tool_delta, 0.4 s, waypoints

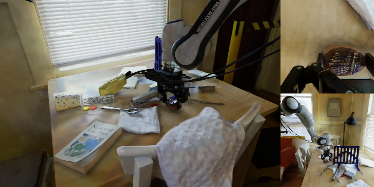R 117 424 678, 1 100 3, -71 -1 70, 71. Camera 445, -3 47 88, 100 5 0

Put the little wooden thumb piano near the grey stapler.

R506506507502504500460
